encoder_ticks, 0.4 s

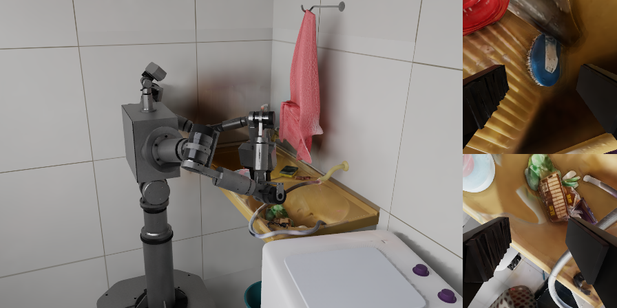R joints 153 -82 -86 -107 40 145 12, 349 -208 114, 22 14 -97, 64 -77 3, 57. L joints 9 110 -99 -37 -5 108 -86, 511 131 -8, -4 -6 -100, 73 -68 2, 71. Camera -333 -1597 795, 35 87 -34, 93 -37 0
3789,1113,1068,830,2507,3700,2179,57,2150,3301,920,1622,1987,3276,1072,71

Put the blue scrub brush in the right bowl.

3789,1127,1062,828,2527,3697,2190,56,2168,3293,965,1622,1948,3258,1058,72
